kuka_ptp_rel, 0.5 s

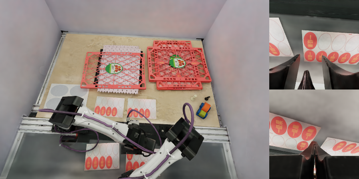R joints 135 111 80 -59 1 -69, -219 -37 58, 1 0 -100, -40 92 0, 0. L joints -104 112 83 -63 -1 -107, -119 -44 65, 2 2 -100, 5 -100 -2, 45. Camera -180 -47 867, 46 0 -89, 5 -100 2

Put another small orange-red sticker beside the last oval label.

L: PTP_REL {A1 -0.15, A2 -0.08, A3 -0.21, A4 0.13, A5 -0.24, A6 0.08}
L: GRIP(43.9)
